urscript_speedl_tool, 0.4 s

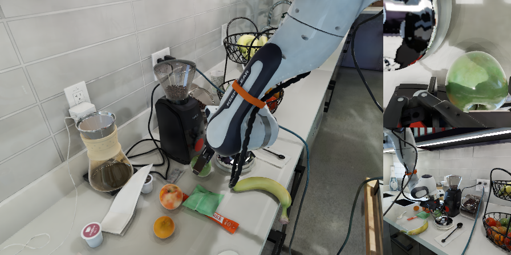R 7 550 639, -37 91 19, -46 0 -89, 88. Camera 585, -2 53 85, 100 5 0

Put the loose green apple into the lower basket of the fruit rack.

speedl(in_tool([0.000, -0.001, 0.004, 0.00, -0.01, -0.01]), a=5)
rq_move(57)
